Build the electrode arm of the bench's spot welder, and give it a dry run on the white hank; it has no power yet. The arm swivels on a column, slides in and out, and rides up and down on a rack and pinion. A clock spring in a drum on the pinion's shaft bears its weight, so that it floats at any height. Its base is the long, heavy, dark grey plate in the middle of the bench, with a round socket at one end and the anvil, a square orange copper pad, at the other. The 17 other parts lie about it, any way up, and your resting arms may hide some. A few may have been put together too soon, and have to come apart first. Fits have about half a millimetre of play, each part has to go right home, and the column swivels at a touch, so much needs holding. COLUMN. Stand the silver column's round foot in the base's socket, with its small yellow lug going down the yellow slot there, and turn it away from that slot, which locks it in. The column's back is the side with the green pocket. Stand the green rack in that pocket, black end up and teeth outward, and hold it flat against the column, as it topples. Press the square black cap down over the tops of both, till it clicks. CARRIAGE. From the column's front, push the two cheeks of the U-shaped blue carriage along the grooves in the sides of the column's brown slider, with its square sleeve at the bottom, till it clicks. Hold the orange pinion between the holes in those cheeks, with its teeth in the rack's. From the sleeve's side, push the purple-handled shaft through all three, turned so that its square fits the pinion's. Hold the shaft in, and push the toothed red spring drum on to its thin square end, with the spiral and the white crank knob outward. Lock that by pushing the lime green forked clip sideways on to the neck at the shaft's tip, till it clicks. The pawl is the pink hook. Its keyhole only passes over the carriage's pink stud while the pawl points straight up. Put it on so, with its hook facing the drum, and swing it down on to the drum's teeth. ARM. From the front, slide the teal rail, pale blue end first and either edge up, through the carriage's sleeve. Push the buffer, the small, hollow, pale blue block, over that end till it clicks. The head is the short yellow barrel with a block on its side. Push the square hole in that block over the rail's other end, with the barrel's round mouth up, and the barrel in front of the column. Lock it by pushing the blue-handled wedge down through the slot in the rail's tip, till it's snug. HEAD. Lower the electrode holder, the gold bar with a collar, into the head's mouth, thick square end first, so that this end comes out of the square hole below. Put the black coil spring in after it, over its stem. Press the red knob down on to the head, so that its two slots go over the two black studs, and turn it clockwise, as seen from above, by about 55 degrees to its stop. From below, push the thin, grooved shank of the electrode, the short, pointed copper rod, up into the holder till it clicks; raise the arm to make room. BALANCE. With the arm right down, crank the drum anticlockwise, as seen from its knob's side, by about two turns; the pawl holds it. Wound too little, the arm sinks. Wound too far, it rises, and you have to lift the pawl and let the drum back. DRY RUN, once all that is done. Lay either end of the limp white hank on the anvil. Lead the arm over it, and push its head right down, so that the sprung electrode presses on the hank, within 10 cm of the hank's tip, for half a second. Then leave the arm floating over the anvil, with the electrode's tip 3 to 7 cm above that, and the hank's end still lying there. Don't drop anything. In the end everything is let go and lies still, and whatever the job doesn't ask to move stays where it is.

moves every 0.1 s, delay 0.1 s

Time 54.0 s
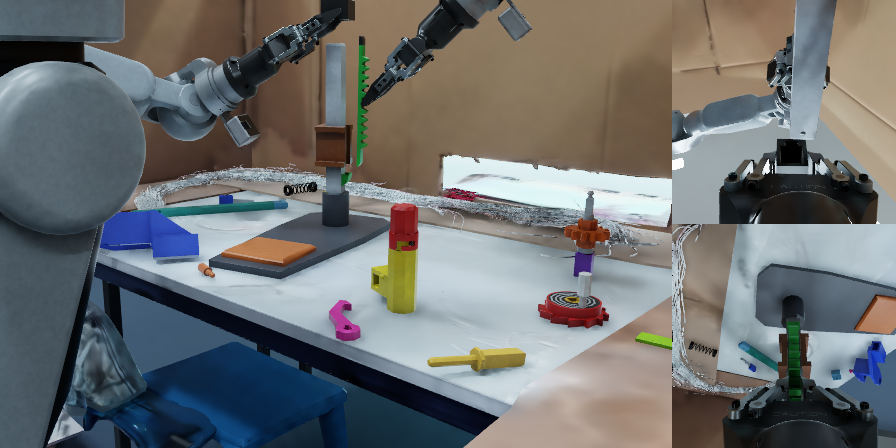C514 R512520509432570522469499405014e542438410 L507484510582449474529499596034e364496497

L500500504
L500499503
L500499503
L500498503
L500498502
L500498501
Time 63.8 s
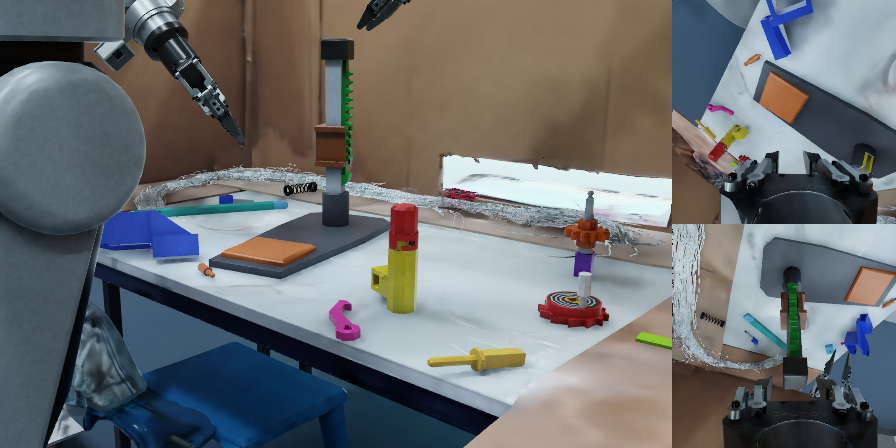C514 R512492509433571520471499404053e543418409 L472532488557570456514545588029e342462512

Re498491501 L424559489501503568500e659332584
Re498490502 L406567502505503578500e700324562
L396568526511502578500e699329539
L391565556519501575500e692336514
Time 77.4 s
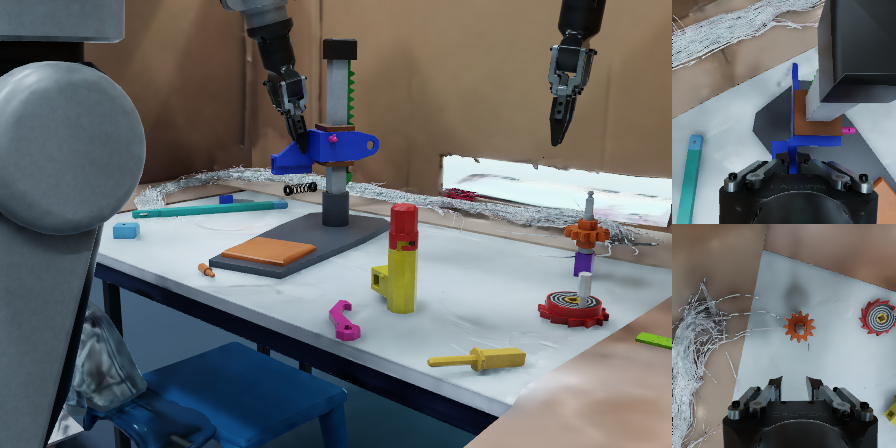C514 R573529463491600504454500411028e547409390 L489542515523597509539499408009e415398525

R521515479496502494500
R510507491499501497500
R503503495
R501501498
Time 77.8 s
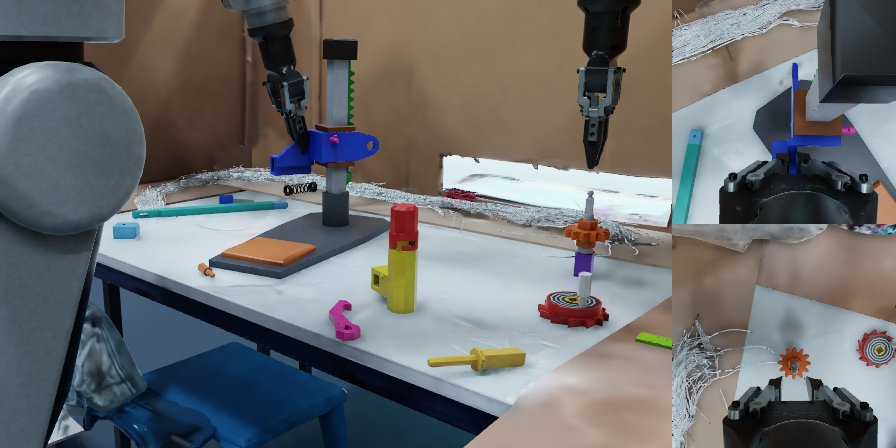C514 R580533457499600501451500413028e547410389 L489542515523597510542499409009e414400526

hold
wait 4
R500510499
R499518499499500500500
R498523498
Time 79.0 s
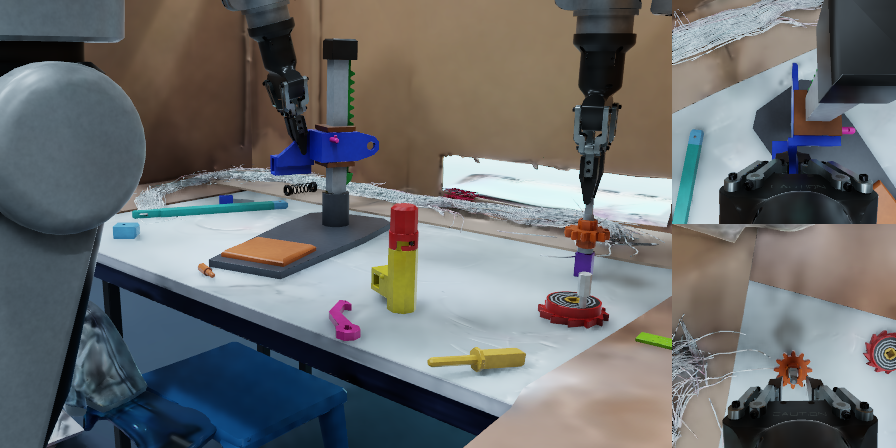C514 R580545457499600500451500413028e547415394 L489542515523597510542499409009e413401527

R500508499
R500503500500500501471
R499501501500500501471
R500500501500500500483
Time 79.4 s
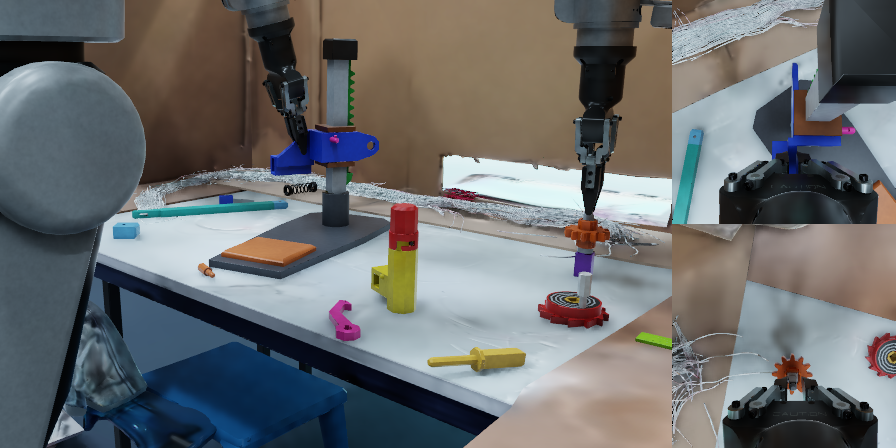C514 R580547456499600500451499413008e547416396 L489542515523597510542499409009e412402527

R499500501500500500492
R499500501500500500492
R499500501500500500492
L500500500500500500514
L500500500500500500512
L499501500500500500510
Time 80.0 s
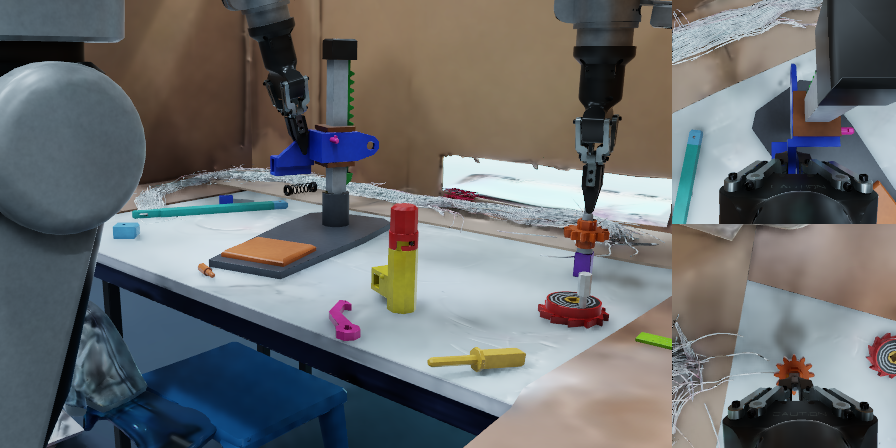C514 R580548457499600500451499413008e547416396 L489542514523597509542499409014e412402527

L495503503
L495502503
L497501502
L498501501
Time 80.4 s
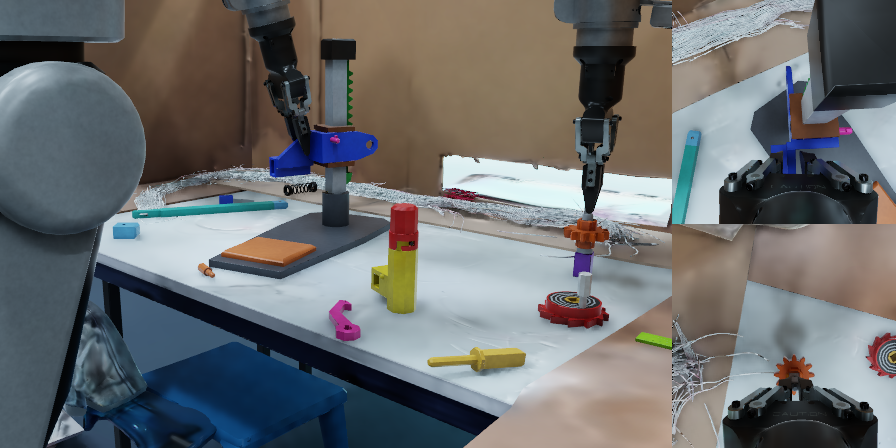C514 R580548457499600500451499413008e547416396 L489542514523597509542499409020e412402527

R499495500 L498496501
R499491500 L497492500
R491485502501506505492 L496484499
R481481503502511510492 L495479497e482495503
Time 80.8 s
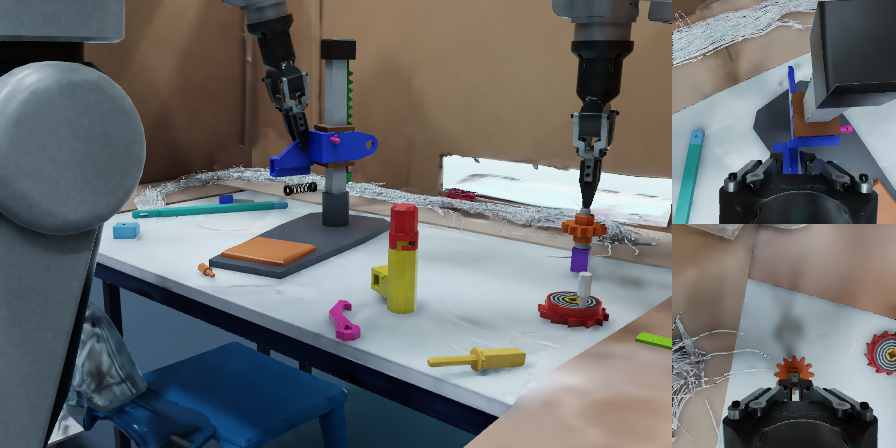C514 R578545457497600500450498413008e547415395 L488540515523597510542499409020e410401527

R463483508504518519492 L496479494502504498500e479496504
R447487512506525526492 L497481490503509496500
R442491511506529529492 L498490481506520492520
R438492510506530530492 L499498476509528489520
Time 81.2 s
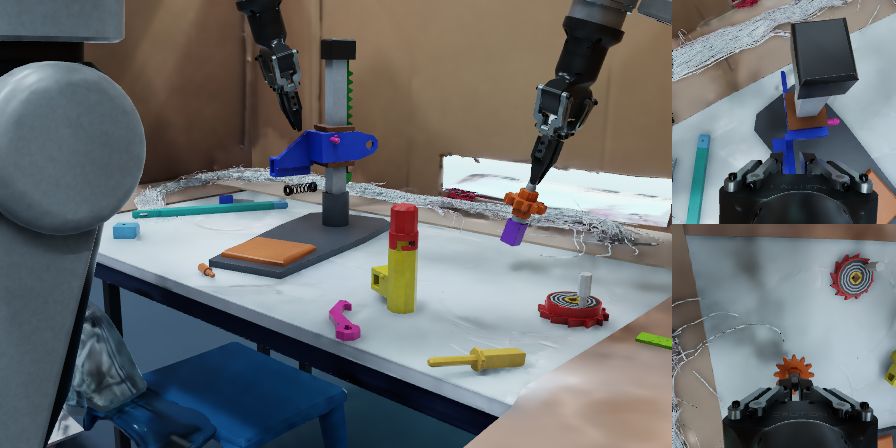C514 R560539461468594512429484432008e548417388 L487532513529595512532502405023e404399528

R435493511506530531492 L495507468511533488513
R433493511506529531492 L497508467512537486500e484516508
R433494509506529531492 L494511465512537487500e484520509
R431493509506529532492 L496510468512536487500
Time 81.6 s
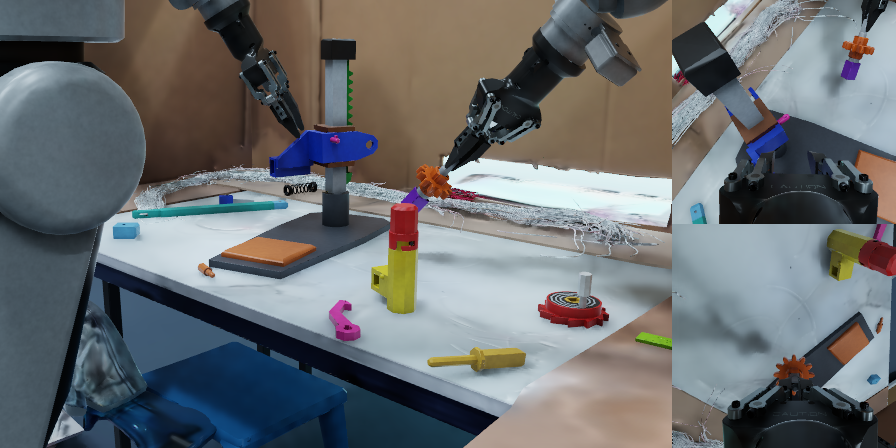C514 R534535467442570541419453465008e549427372 L489533502553584508483520404039e399401530

R433493508506528531492 L497509469512535487500
R435493508506526529492 L496510473511533488500
R451495505504519522492e491525474 L496508481508524492500e500510503
R465496501502512515492e493519483 L498506491506515495500e497509503
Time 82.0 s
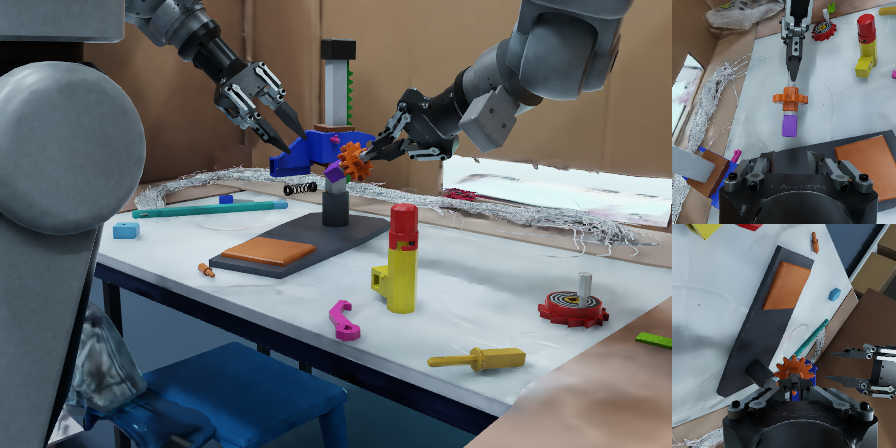C514 R509533471441540570436423490008e547437358 L490535489568573490445542428039e399405531

R486495503502506506492 L500502498503506497500
R494498500
R501499501
hold
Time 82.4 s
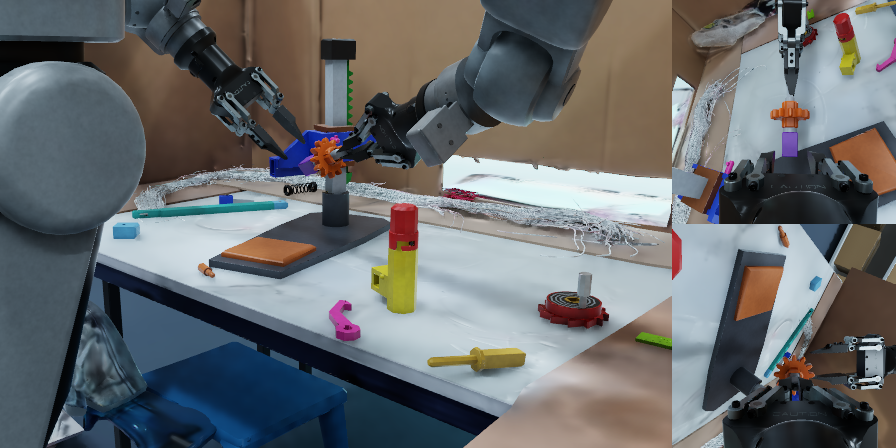C514 R502532471443534575443418494008e545441354 L490536487570571487440547435039e398407532

hold
hold
L507506500
L513512500500501499500
L517514499
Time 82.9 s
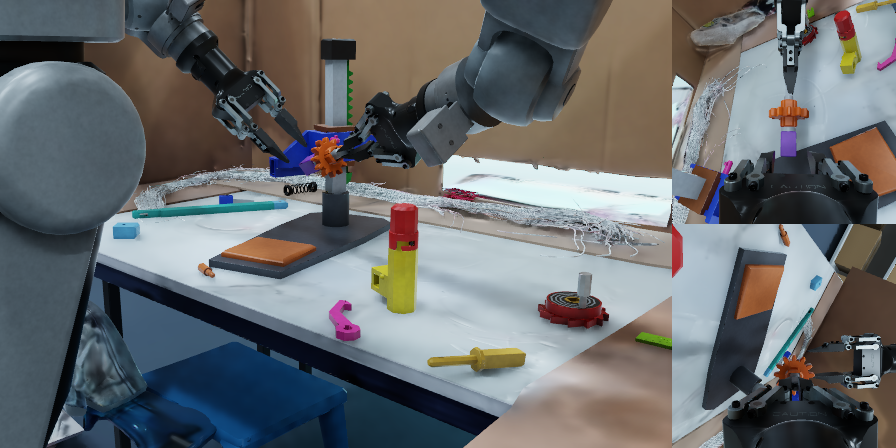C514 R502532471444534575443418494008e545441354 L492538487570570486440547435039e401409532

L517514499
L513509498
L509506500
L504502501500500500461
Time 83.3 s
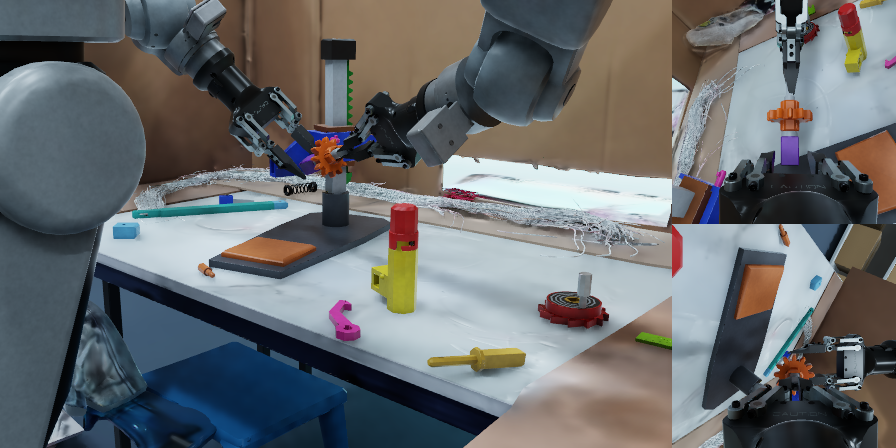C514 R502532471444533575443418494008e545441354 L497543487570570486440547435039e406414532

L502500500500500500461
L501499499500500500473
L501499499500500500481
L501499499500500500481
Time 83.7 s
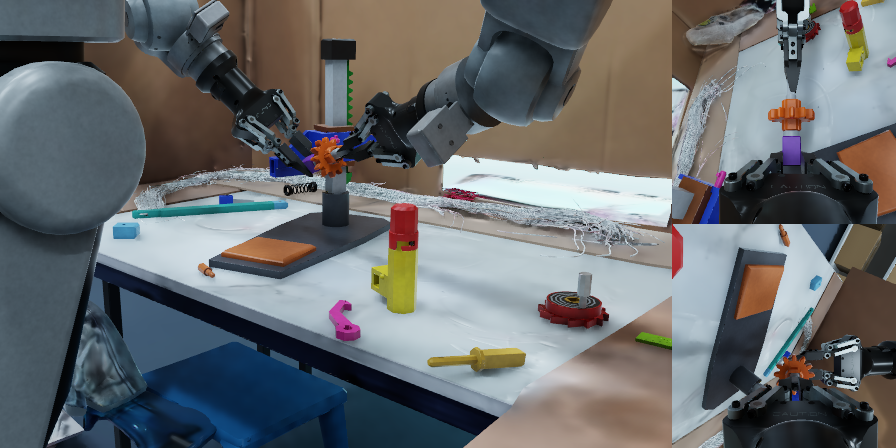C514 R502532471444533575443418494008e545441354 L497543487570570486440547435020e406414532

L501499499500500500481
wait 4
R500500500500500501540
R500500500500500501540
R500501500500500500540
R500501500500500500537
R500501500500500500524
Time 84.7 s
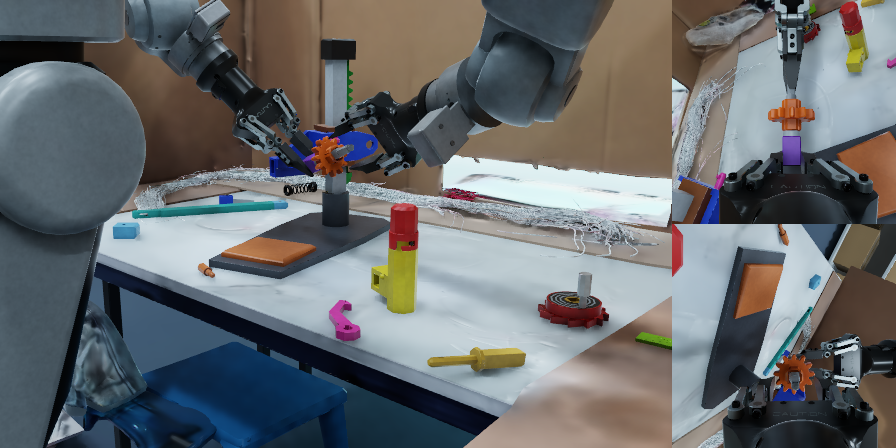C514 R502532471443533576443418493053e545441354 L497543486570570486440547435020e407414531

R500500500500500500513
hold
hold
hold
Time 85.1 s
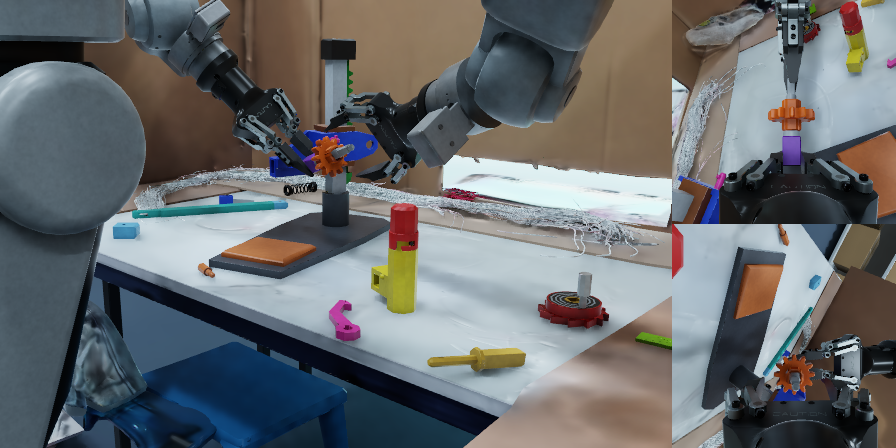C514 R502532471443533576443418493071e545441355 L497543486570570486440547435020e407414531

hold
R499501502496503506500
R498501505492506512500
R496503505490506513500
R496503505490506513500
R497501503494503508500
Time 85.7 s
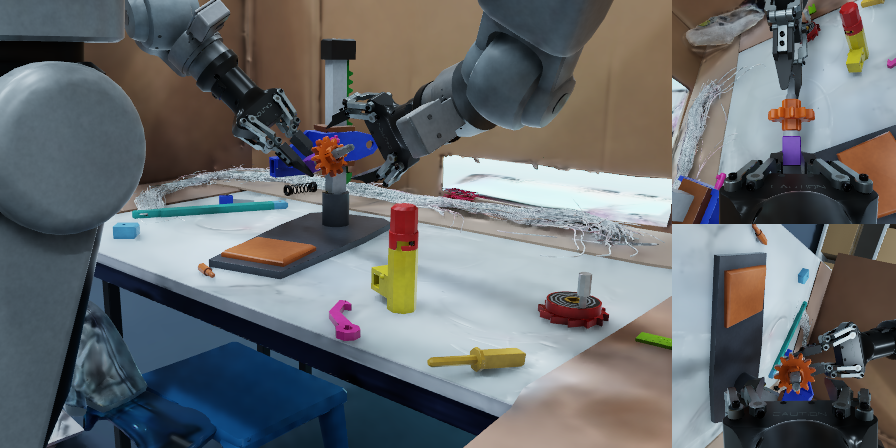C514 R502532474445533577460409510071e545442356 L497543487570570486440547435020e407414531

R498501500
hold
hold
R498501503
R496502505
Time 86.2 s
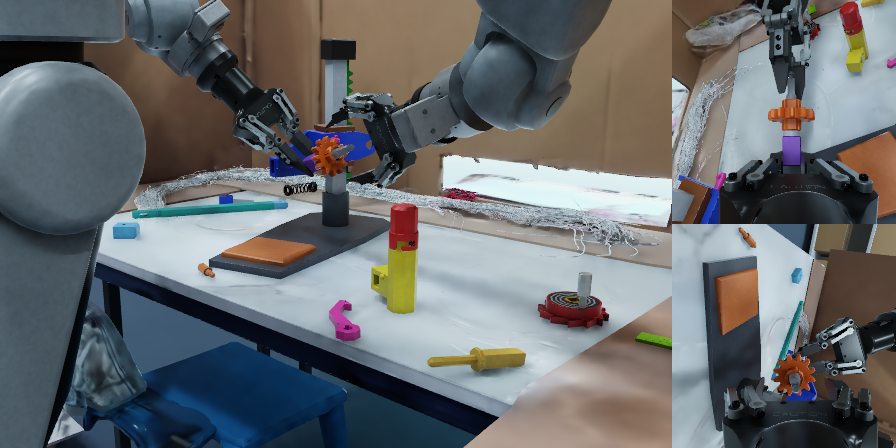C514 R501532474444533576461408511071e546442357 L497543487570570486440547435020e407414531

R495503506
R495504507
R496503506
R497502504
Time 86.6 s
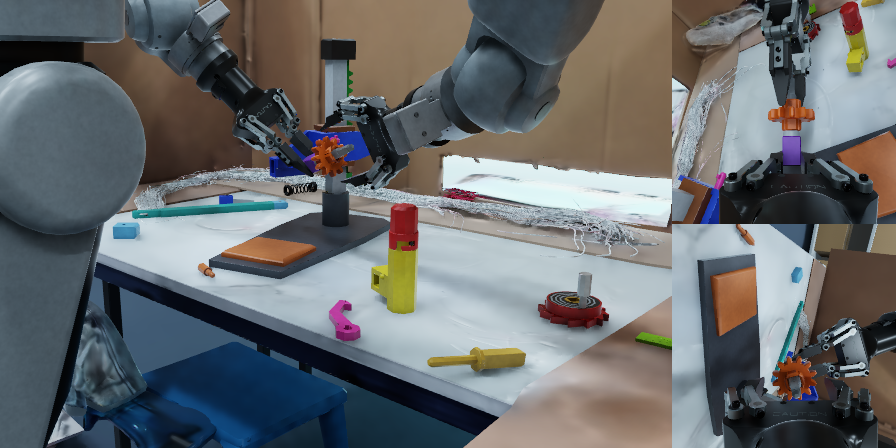C514 R499533477444533576462408511071e546443359 L497543487570570486440547435020e407414531

R499501502500500499460
R500500501500500499460
R500499500500500500460
R500499500500500500460
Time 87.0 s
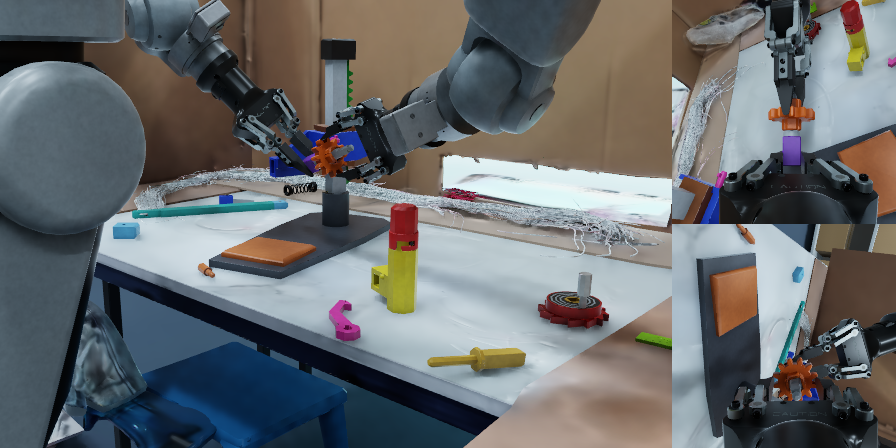C514 R499534477444533576461409512049e546444360 L497543487570570486440547435020e407414531

R500499500500500500460
R500499500500500500460
R502498498
R503497495
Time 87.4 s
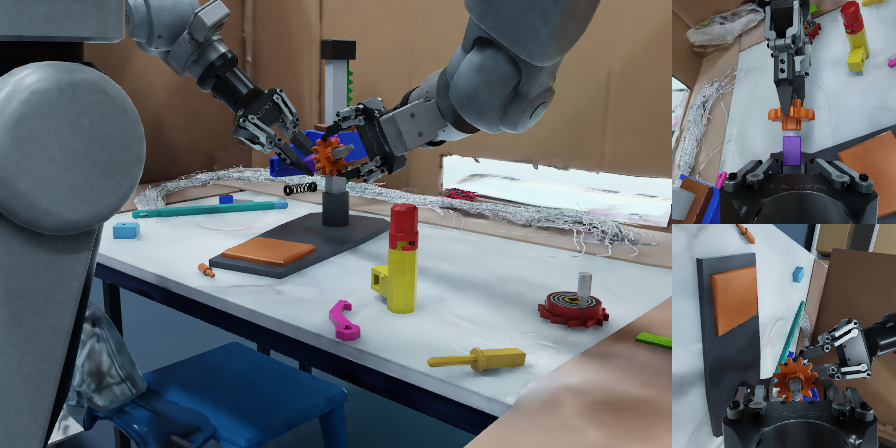C514 R499533477444533576461409512049e546443359 L498543487570570486440547435020e407414531

R505497493
R505497492
R505496492
R505496492
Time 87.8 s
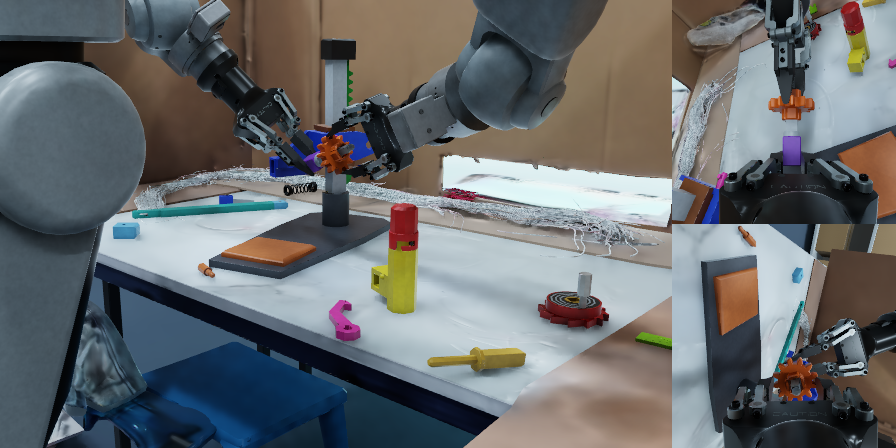C514 R501532474444533576461409512049e545442356 L498543487570570486440547435020e407414531

R506496491
R507496491
R509494487
R511492484
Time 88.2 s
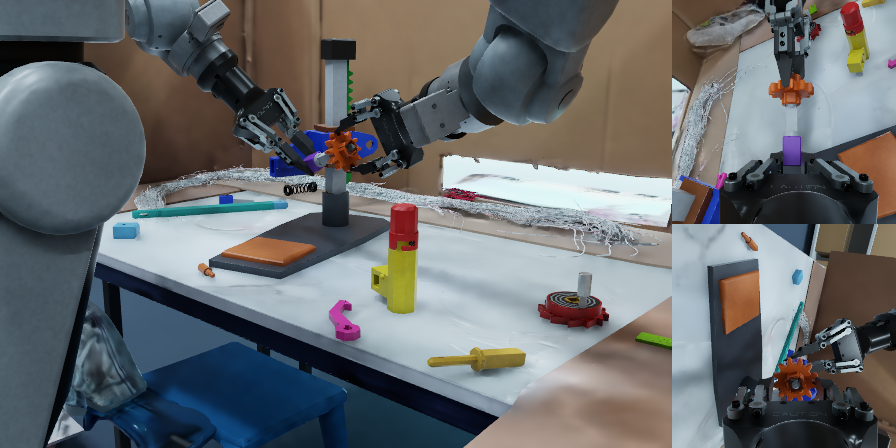C514 R504530470444533576461409511049e545440352 L498543487570570486440547435020e407414531

R513492483e494496480
R512493483e493497481
R511493485
R509495486
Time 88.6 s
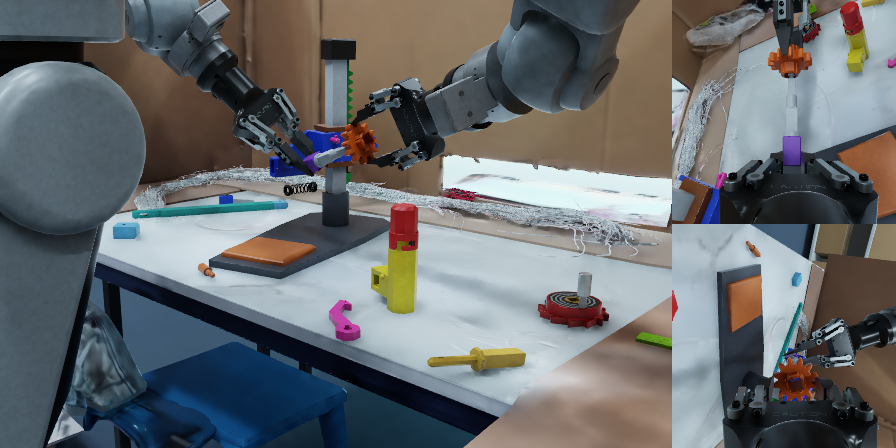C514 R509527464444533576461409511049e543438346 L497543487570570486440547435020e407414531

R505497493
R502499498
hold
hold
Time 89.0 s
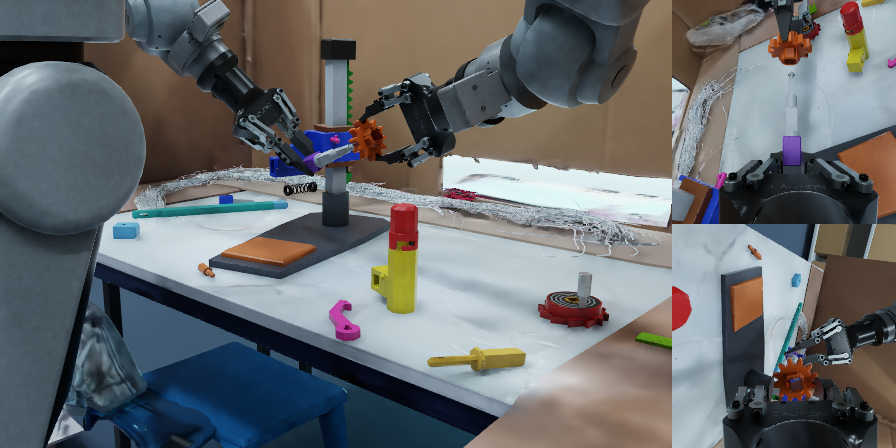C514 R511526462444533576461409511049e541437342 L497543487570570486440547435020e406413532

hold
R500494499498506502490 L493493502499502499490
R500488499495512503490 L486486503498505498490
R498474501490522507490 L476475511498508496490
R497463505487530510490 L468467514498510495490
R493464513484533513490 L474472532500509495490
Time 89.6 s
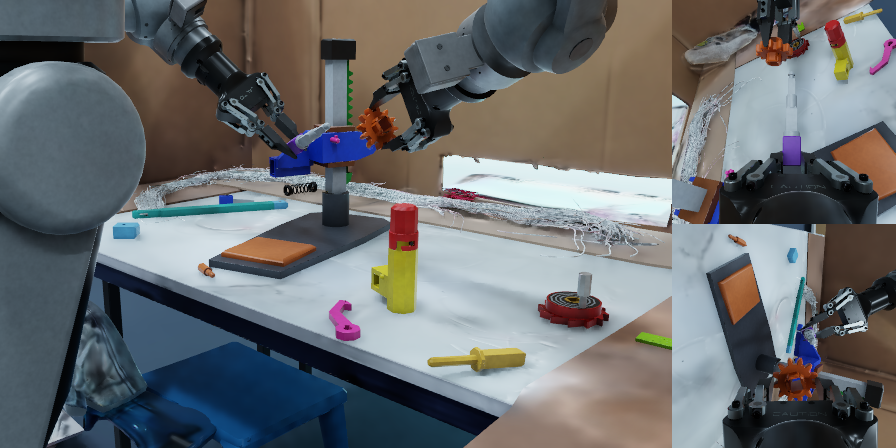C514 R514521462464541584473409533049e538433334 L490535488571567477435548441020e397408532

R493471522481534515490 L484479543502509495490e454488497
R494481533479532516490 L496487563505507496490e466497498
R496489541478530518490 L504491572506505497490
R499493546478529521490e533520571 L508492576509503499490
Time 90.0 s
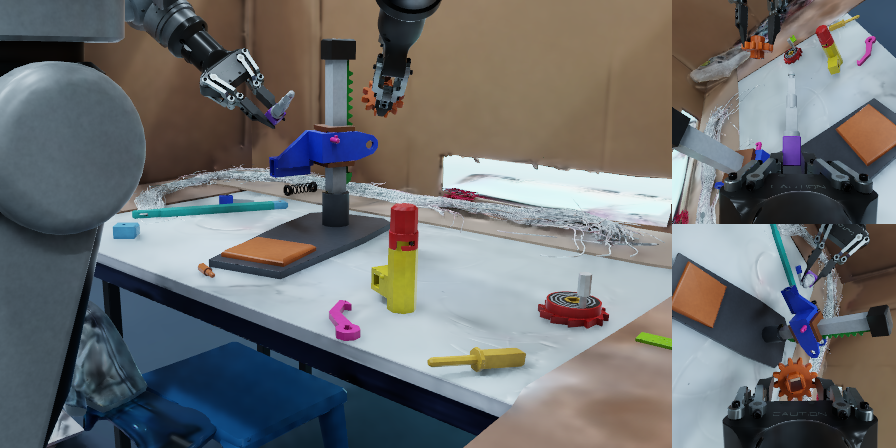C514 R515513472497564577520425563049e537430335 L484528505571563468431553451020e381402531

R504494547478529522490e528521580 L507492576510501500490
R508496548479530525490 L506492573511499502490e491503500
R511496549479530527490 L505493573511497504490e491505501
R520497549479531530490e503434589 L512499563511495506490
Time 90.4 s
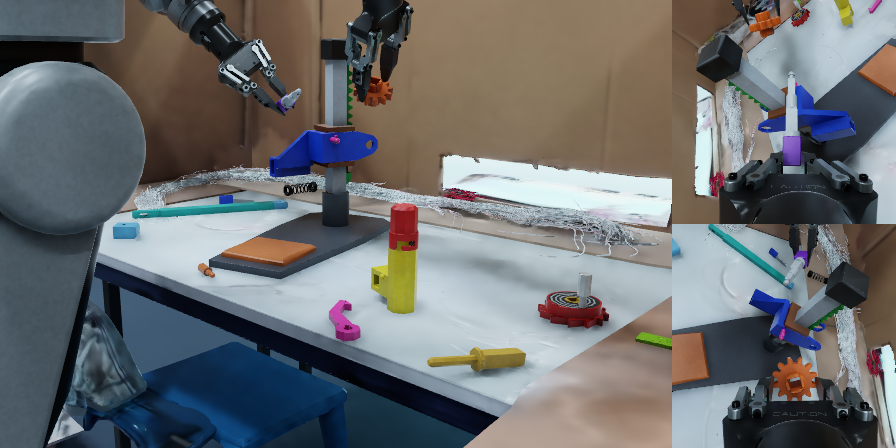C514 R514513490496584554567463564049e548432366 L485525534568569476428557460020e381402531

R525496554479534535490e494447585 L516508555511494508490
R528494560483536539490e491475571 L523522532510493509490e532508503
R527494562488535541490e489497560 L527535519509491510490e537516503
R528500554495530537490 L524530502505494508490
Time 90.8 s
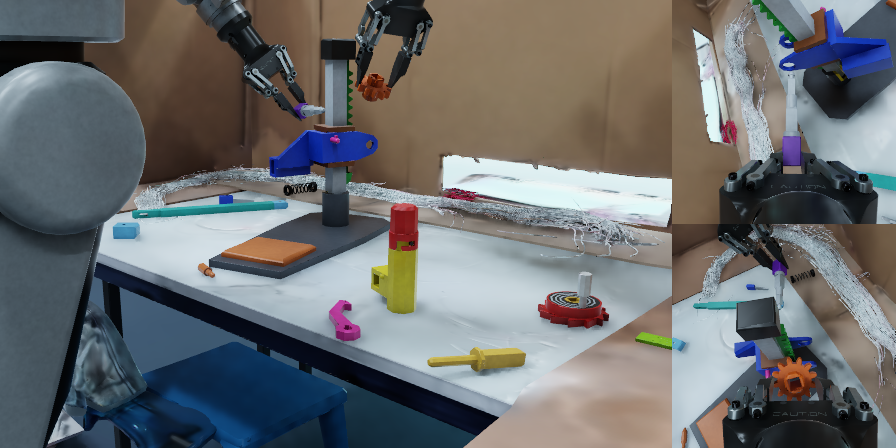C514 R517512509468587537592521532049e547419394 L492533553559580494425553461020e389403531

R523507543500526535490 L519520502504496505490
R514518529505524536490 L509509504503497502490
R510526519508523536490e497554498 L503502501
R507537506511521534490e494560491 L501498502
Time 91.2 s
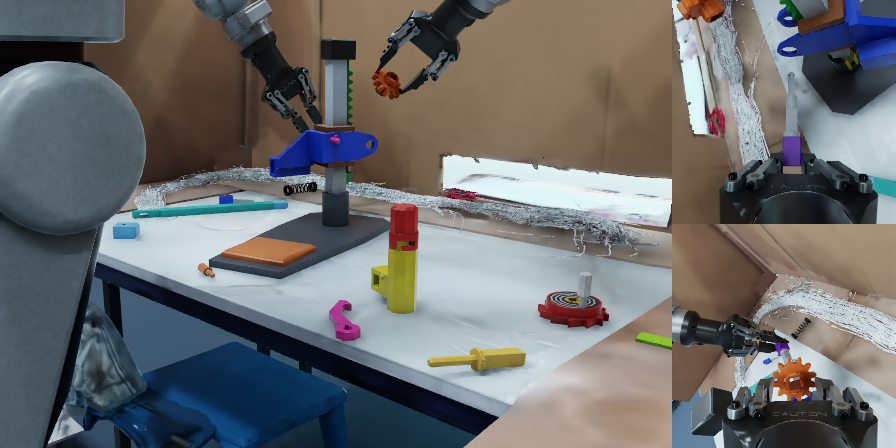C514 R523514525443560556573568502049e545434402 L497541553554584501423550460020e400407531

R505543500513520531490 L501498502
R500543496515518529490 L501498502
R499539496516517526490 L501498501
R494529495512512519490 L501498501
